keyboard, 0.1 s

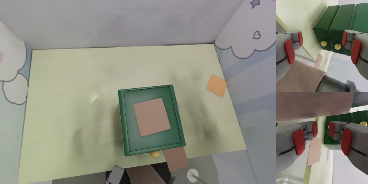R 211 584 -197, -77 25 59, -10 -96 27, 38. L -17 538 -149, 41 44 80, 20 -90 39, 106. Camera 629, 11 95 28, 99 -12 0

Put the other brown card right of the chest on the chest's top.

R> d8 f11 k1 e3 l1 x1 L> x1
